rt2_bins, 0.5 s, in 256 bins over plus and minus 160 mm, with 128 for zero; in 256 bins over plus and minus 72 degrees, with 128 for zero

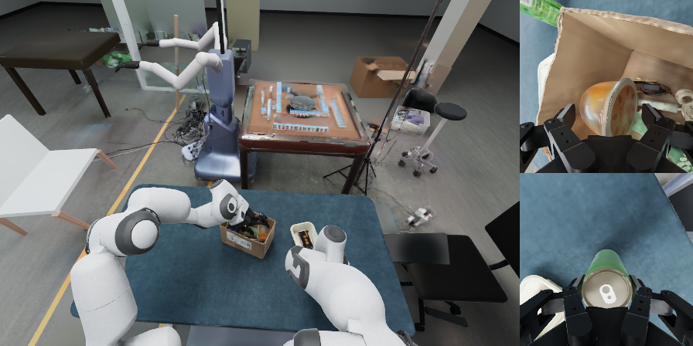R 343 -294 134, -1 -1 -100, -81 58 0, 53. L 543 -57 102, -17 -59 -79, -7 81 -58, 81. Camera -46 -66 1125, 69 2 -73, 6 -100 3

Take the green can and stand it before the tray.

0 128 128 129 128 128 128 214 127 124 124 128 128 128 12
